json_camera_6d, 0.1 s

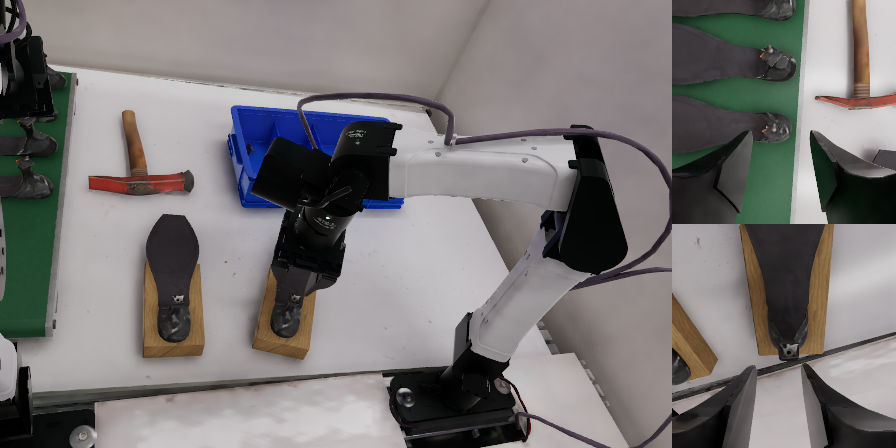R -56 78 761, -27 44 86, 95 28 16, 36. L -422 -150 723, -33 -12 94, 94 -13 32, 46. Camera 715, 30 -65 -69
{"right": {"position": [-0.056, 0.078, 0.761], "rotation": [0.170, -0.855, 0.490, 0.948, 0.278, 0.156], "gripper": 0.036}, "left": {"position": [-0.422, -0.150, 0.723], "rotation": [-0.089, -0.984, -0.153, 0.939, -0.134, 0.316], "gripper": 0.046}}

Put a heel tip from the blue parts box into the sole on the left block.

{"right": {"position": [-0.044, 0.019, 0.756], "rotation": [0.099, -0.896, 0.432, 0.952, 0.211, 0.220], "gripper": 0.025}, "left": {"position": [-0.422, -0.151, 0.723], "rotation": [-0.088, -0.984, -0.153, 0.939, -0.134, 0.316], "gripper": 0.046}}
